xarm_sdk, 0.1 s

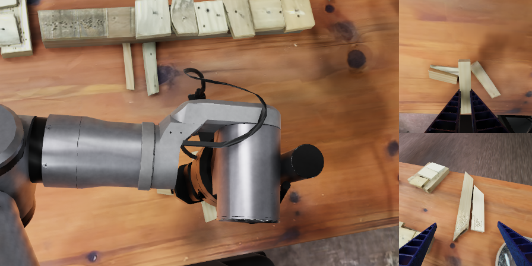R 533 -321 189, 76 21 -61, 27 -96 1, 103. L 204 18 55, 1 0 -100, 8 -100 0, 17. Camera 186 162 844, 12 -18 -98, -15 -97 16
right.set_servo_cartesian([532.5, -320.7, 188.7, 179.3, -52.5, 16.3])
right.set_gripper_position(850)
left.set_servo_cartesian([203.5, 17.7, 55.1, 179.9, -0.6, 4.7])
left.set_gripper_position(139)

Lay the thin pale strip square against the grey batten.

left.set_servo_cartesian([240.7, 11.6, 61.1, 179.3, -2.0, 4.2])
left.set_gripper_position(0)
